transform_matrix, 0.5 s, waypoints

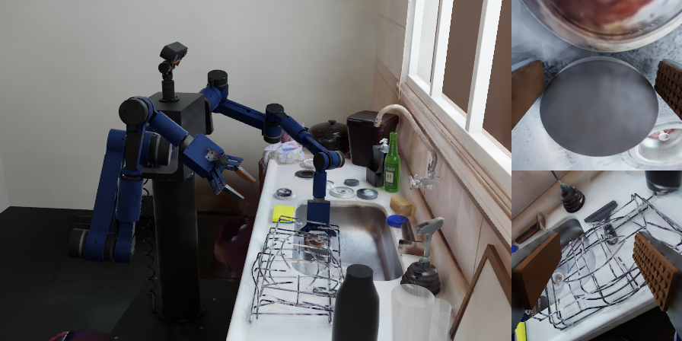R 332 -503 296, 79 1 -61, -32 -84 -43, 54. L 497 -8 -128, 1 -17 -98, 100 6 0, 73. Base. Camera 573 -1696 790, -17 92 -34, 98 18 0
right matrix: 0.518 -0.316 0.795 0.332 -0.537 -0.844 0.014 -0.503 0.666 -0.434 -0.607 0.296; gripper: 0.054
left matrix: -0.056 0.998 0.007 0.497 0.983 0.056 -0.172 -0.008 -0.173 -0.003 -0.985 -0.128; gripper: 0.073
base: 0.000 0.000 0.000

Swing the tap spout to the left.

right matrix: 0.515 -0.308 0.800 0.335 -0.533 -0.846 0.017 -0.501 0.671 -0.435 -0.600 0.297; gripper: 0.055
left matrix: -0.062 0.998 0.000 0.496 0.988 0.062 -0.141 0.013 -0.141 -0.009 -0.990 -0.057; gripper: 0.075
